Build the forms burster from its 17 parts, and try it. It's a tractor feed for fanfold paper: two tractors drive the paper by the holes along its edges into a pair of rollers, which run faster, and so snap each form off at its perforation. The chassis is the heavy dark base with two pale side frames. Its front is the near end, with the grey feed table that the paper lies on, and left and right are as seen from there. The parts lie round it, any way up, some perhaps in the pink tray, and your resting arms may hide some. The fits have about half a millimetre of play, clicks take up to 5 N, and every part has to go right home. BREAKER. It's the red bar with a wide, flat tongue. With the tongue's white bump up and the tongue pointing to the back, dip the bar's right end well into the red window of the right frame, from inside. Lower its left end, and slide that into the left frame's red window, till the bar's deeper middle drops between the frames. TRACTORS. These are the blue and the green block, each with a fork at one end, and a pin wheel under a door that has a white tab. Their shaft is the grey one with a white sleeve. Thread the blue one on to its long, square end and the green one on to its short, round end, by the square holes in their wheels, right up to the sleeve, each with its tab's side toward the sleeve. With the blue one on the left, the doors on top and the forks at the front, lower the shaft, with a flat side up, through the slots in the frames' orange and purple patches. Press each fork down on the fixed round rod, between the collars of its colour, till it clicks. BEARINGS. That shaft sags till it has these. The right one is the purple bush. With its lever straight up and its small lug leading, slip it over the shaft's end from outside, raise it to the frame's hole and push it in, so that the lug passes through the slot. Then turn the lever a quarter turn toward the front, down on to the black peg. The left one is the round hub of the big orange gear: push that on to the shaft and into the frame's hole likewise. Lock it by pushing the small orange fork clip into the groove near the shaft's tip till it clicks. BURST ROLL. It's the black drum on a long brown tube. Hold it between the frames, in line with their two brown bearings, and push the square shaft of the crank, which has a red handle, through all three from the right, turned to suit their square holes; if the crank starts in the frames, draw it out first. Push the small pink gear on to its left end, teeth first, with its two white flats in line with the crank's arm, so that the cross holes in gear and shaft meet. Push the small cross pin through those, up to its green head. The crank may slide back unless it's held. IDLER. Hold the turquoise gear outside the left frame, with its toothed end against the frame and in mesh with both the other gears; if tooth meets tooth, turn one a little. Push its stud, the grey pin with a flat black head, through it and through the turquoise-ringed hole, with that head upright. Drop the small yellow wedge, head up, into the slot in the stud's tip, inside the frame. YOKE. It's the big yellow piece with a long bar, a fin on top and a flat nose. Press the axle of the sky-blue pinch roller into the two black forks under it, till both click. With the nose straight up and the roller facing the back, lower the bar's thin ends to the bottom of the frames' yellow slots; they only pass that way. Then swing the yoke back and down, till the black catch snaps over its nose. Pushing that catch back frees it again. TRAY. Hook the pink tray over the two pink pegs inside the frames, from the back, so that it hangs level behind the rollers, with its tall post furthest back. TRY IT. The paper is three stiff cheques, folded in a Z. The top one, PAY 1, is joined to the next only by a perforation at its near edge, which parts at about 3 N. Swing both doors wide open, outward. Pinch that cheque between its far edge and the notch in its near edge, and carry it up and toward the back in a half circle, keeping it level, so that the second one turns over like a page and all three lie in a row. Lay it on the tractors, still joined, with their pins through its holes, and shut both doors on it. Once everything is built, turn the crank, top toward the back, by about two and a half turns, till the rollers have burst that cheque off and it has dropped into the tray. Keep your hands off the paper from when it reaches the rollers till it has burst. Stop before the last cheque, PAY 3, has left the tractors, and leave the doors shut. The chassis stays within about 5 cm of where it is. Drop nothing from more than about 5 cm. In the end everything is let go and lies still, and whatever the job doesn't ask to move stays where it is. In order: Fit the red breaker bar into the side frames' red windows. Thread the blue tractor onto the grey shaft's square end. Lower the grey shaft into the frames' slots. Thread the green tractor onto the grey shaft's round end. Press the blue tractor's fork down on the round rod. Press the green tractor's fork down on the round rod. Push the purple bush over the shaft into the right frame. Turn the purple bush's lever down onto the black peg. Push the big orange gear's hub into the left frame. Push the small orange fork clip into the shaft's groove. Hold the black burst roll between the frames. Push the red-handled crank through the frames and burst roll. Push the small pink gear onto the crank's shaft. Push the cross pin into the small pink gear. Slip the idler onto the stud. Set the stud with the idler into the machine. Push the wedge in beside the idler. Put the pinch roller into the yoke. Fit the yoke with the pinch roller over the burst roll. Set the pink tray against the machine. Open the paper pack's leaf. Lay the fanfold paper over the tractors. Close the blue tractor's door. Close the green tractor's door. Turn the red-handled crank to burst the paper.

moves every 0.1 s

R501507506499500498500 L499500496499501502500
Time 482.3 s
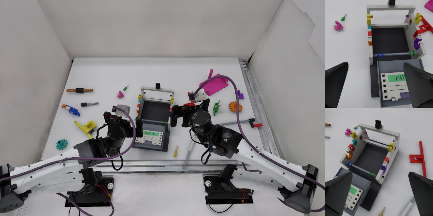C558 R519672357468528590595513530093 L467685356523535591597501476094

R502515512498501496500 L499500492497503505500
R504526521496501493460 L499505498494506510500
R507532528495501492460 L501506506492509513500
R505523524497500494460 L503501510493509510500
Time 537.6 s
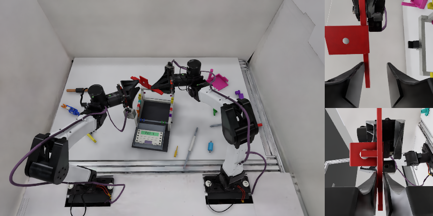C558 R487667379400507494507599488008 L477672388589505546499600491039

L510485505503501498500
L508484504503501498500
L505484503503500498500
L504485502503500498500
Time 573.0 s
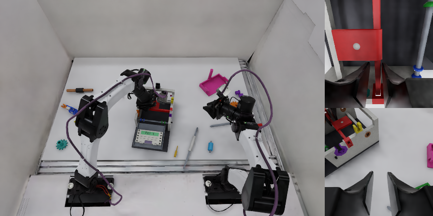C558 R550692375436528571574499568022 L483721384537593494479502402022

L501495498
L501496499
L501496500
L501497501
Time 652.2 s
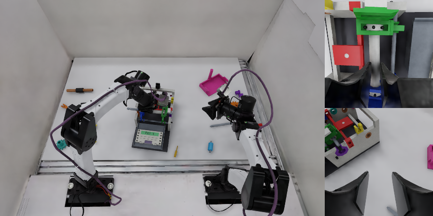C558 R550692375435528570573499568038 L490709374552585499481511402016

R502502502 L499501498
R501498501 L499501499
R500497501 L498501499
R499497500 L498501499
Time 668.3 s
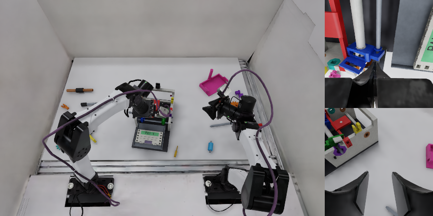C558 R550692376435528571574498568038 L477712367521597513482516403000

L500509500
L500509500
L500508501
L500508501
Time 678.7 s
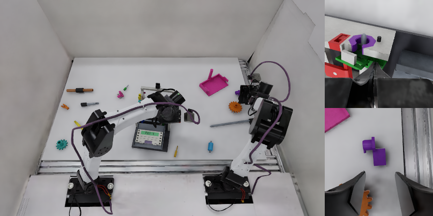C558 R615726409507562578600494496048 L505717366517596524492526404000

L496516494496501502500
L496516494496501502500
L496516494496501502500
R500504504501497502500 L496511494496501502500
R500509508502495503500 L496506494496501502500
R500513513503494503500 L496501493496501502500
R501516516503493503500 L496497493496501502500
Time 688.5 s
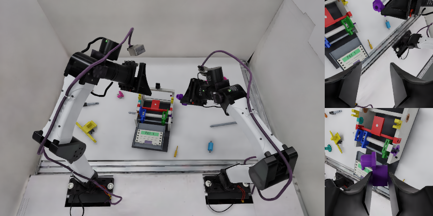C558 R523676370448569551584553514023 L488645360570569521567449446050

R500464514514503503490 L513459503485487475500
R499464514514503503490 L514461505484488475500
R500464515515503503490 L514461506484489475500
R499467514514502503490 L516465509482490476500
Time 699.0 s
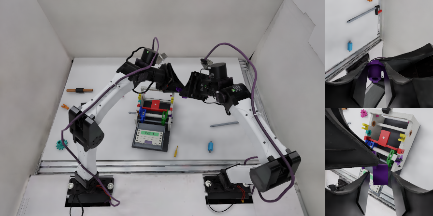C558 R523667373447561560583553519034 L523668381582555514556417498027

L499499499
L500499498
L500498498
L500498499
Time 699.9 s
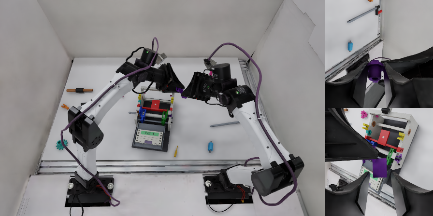C558 R525664371448560562583553518035 L522668380582556514556417499027

R513482485
R508477488502495499500 L499500499492500498490
R505474491504491499500 L498501499484499497490
R502479494510487498500 L497503499477498495490
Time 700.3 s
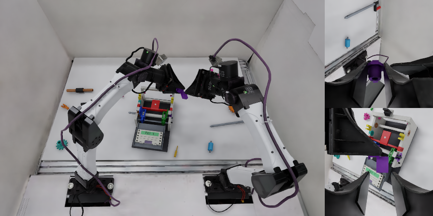C558 R528657369447557563582552522035 L522667378583555510554416504027

R501486497514483497500 L497504500473498495490
R500495499517481495500 L497507504471497495490
R499496501521480496500 L498511505469497495490
R498497502523480495500 L499515503468498496490
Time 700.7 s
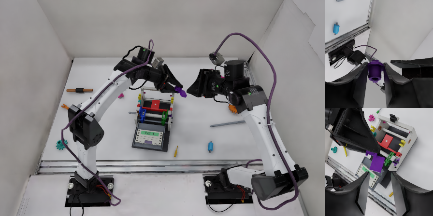C558 R528654369440550563580545540035 L521665378586550500549416525027

R497497502524480496500 L499515502467498496490
R497495503526480495500 L499513502467498495490
R498495503526481495500 L499512503467498495490
R499495503527481495500 L499512503467498495490
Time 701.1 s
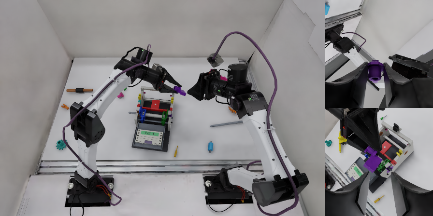C558 R528654369433539563574530560035 L520665377589544490543423547027

R499495502528482495500 L499515503466498495490
R499496501528482495500 L498519503464498496490
R498496500528483494500 L498521503464498496490
R498496500529483494500 L500518505473499497490
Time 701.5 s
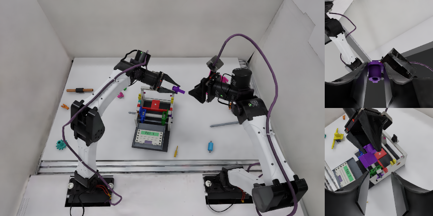C558 R529653370426527561565511575035 L518666375591536481539438568027

R499497499529484494500 L501516507482499498490
R500498498528484493500 L502514507489500499490
R500498498528485493500 L502515507493500500490
R500499497529486493500 L501516507494500500490
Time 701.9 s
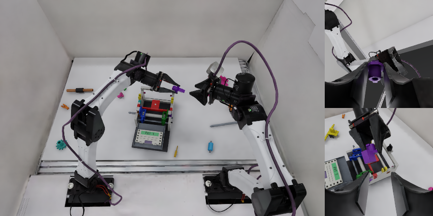C558 R529652369420517557556487582035 L519666375592533479537443573027

R500502496529486493500 L501517507494500500490
R501505494529487493500 L501516507495500501490
R501505494529487493500 L501513506496500501490
R496508497522490494500 L501506503
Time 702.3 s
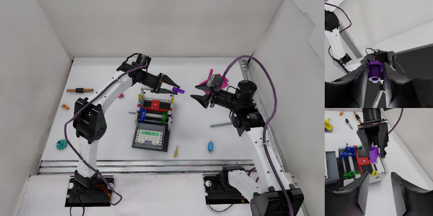C558 R529654367415508552546463580035 L519671377592533478537447576027

R493509501515492496500 L500498499
R491510504508494497500 L500494498
R491512504504496498500 L500494498
R490514503501496499500 L500494498
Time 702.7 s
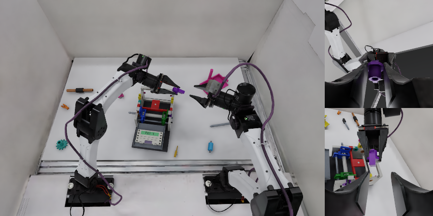C558 R528654368413504550542453577035 L519671377592532477537448577027

R491516504500497499500 L499495499
R492517505 L499495499
R493517506 L500495499
R495515505 L500495499
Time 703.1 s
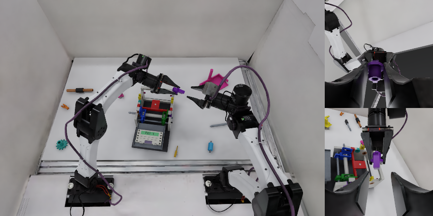C558 R525656368412503548540452578035 L519671377592532477537448577027

R498512505 L499495499
R499511504 L499495499
R499512504 L500495499
R499512504 L500495499
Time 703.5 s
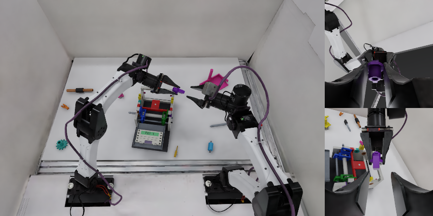C558 R525656368412503548540451577035 L519671377592532477537447576027

R499512503497500498500 L500496499
R499511503 L499497499
R499508501 L499498498
R500506500 L500498499
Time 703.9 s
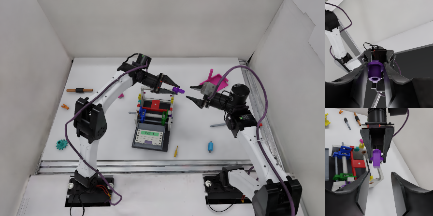C558 R525658369412504548540451577035 L519671377592532477537447576027

R500505499 L500498499
R500504499 L500498499
R500503499 L499498499
L499498499
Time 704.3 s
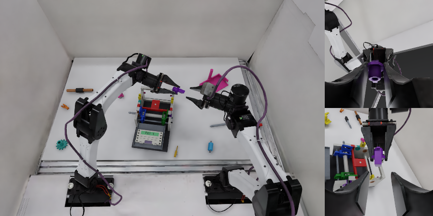C558 R525659369412505548540452578035 L519670377592532477537447576027

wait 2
L500502500
L501503501
L500503501
L500503501
L500503501
L501503501
L500503500
L501503501
L500503501
L500502500
R496499501 L500502501
R492498501 L500502501
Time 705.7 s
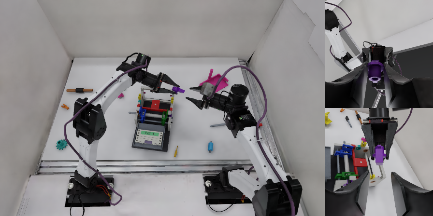C558 R525659369412506548540452579035 L519669377592532478537447576027

R489498503 L500502500
R489498505 L501502501
R491497508 L501502501
R491494509 L501502501
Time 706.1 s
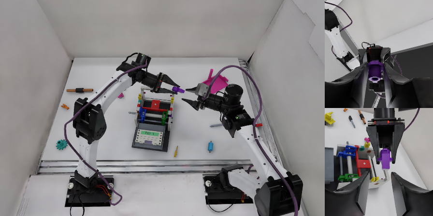C558 R521662369412508546538454580035 L519669377592532478537447576027

R492491509503502501500 L500502501
R492489509503502501500 L500502501
R494486509504502502500 L500502501
R493484509504501502500 L501502501
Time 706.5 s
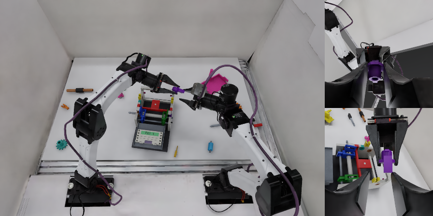C558 R518664371412510547538455580035 L519669377592532478537447576027

R492483509504501502500 L501502501
R492481508505501503500 L501502501
R495480506505501503500
R498479505505501503500
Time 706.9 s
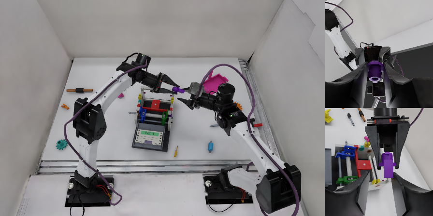C558 R517665372413510548538455580035 L519669377592532477537447576027

R499480504505501503500
R499480504505500503500
R499480504505500503500
R499482503504500503500
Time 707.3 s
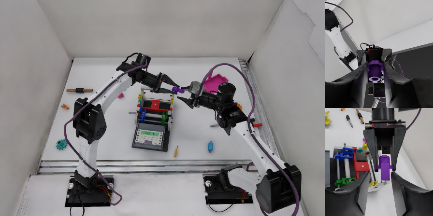C558 R516663372413509548539454580035 L519669377592532477537447576027

R499487502503500502500
R500494501
hold
hold
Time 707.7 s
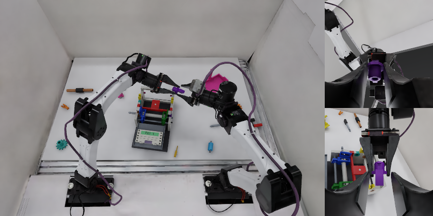C558 R516659373412505548540452578035 L519670377592532477537447576027

hold
hold
R500501500499500500465
R500501500499500500465
R500501500499500500478
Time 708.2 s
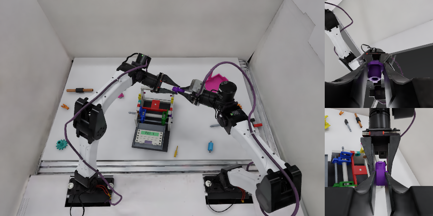C558 R516659373412506548540452578011 L519670377592532478537447576027

R500501500500500500490
R500501500500500500490
R500501500500500500490
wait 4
L500500500501500500514
L499500500501500500513
L500500500501500500512
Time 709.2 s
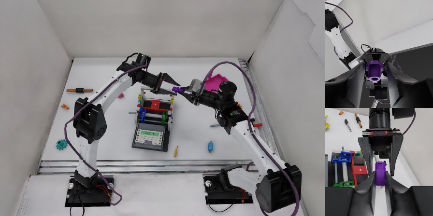C558 R516659373412506548540453579011 L519670377592532478537447576039

hold
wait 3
L493498501
L487495502
L481492502
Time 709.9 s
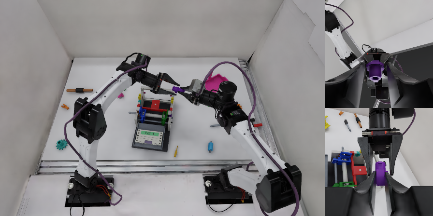C558 R516659373412505548540452578012 L518670378592532478537445575039

L477489503
L476488501
L477488498497502500500
R500492500 L474488497495503500500
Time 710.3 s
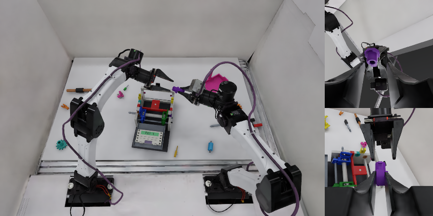C558 R516659373412505548540452578012 L511666381592533481536443574039

R500483500 L470489497494503500500
R503494505496500495490 L464489499493502500500
R505507510492499491490 L460489498493502500500
R508530511488498488490 L463488497493502500500
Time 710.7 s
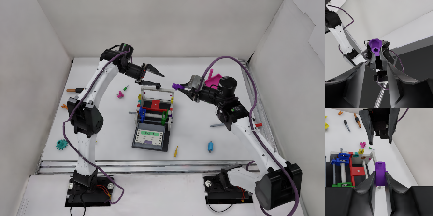C558 R516657375412509548538453579012 L500662384592534482536442573039

R511547509485498487490 L467488494492503500500
R512552505485497488490 L471490491491503500500
R512548500486495489490 L481494489491503499500
R512547498487494490490 L489497487490503499500
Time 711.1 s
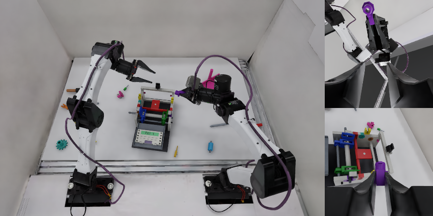C558 R519673378414526545533462586012 L492659386592535482536442573039

R512547496487494491490 L496497488491503499500
R508532494491494494490 L499496492493502498500
R508531491490494495490 L500496494493502498500
R510534488489493496490 L500496495494502498500
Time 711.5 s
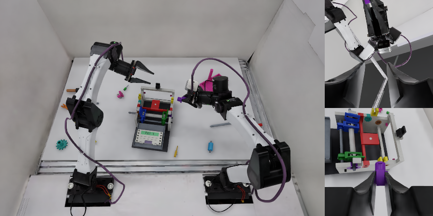C558 R522684379416536540529468590012 L491659385592534480537443573039

R512543487486493495490 L500497495494501498500
R510536488488493496490 L500498496494501499500
R509537483486493497490 L499499496495501500500
R509537479485492499490 L499500497495501501500
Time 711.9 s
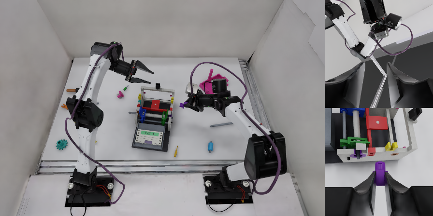C558 R525694378417544534525476594012 L491658384593532480536443574039

R509538477485492499490 L499501497496501502500
R508540475483493500490 L499502497496501502500
R505536473483493501490 L499501497496501502500
R503530473485493502490 L499501497496501502500
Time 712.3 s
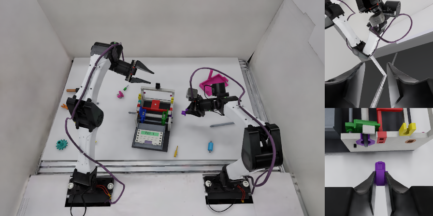C558 R528707375417551524521488597012 L491658384593531479536443574039

R501520477488494503490 L499501497496501502500
R494511481491495503490 L499501497496501502500
R489505485493496504490 L499501497496501502500
R486503486494497504490 L499501497496501502500
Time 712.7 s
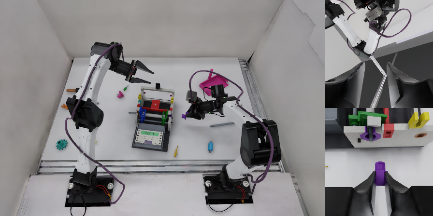C558 R528710373417552520519492598012 L491658384593531479536443574039

R487503488494497504490 L499501497496501502500
R486502489494497504490 L499501497496501502500
R488501491495498503490 L499501497496501502500
R487500492495498503490 L499501497496501502500
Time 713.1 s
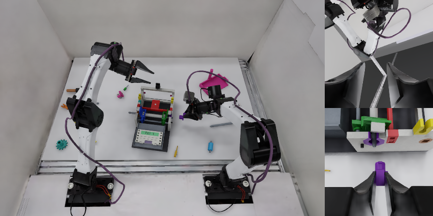C558 R524711372416552519518493598012 L491658384593531479536443574039

R487500492495499503490 L499501497496501502500
R490501493495499502490 L499501497496501502500
R494502493496499502490 L499501497496501502500
R497503493496499501490 L499501497496501502500
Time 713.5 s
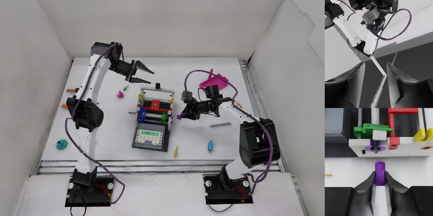C558 R522710372416551518517494598012 L491658384593532479536443574039

R498503493496499501490 L499501497496501502500
R499503492496499501490 L499500497496501501500
R499503492496499501490 L499500497496501501500
R499503492496499501490 L499500497496501501500
R499503493496499501490 L499500497496501501500
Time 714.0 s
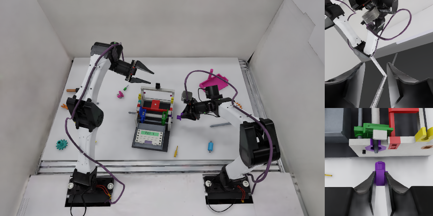C558 R522711372416551518518495598012 L491658384593532480536443574039

R498502494497499501490 L499500497496501501500
R499501495497499501490 L499500497496501501500
R499500495 L499500497496501501500
R499499497 L499500497496501501500
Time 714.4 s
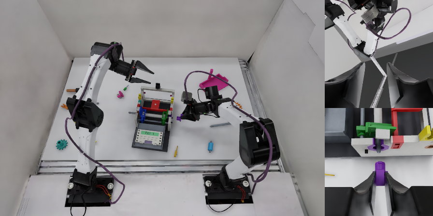C558 R522711371415551516517497598012 L491658384593532480536443574039

R499499498 L499500497496501501500
L499500497496501501500
L499500497496501501500
L499500496496501501500
